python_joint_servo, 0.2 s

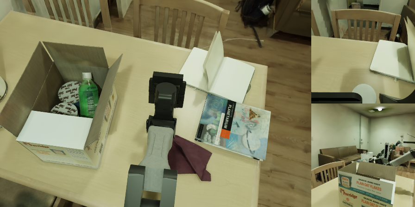R joints 8 131 93 17 -1 0, 630 91 82, 92 14 -35, 15 -99 -1, 69. Camera 145 0 814, 50 14 -85, 27 -96 0
arm.servo_j([0.141, 2.295, 1.632, 0.300, -0.010, 0.005])
arm.gripper.move(0.069)

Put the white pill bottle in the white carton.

arm.servo_j([0.138, 2.333, 1.712, 0.236, -0.012, 0.001])
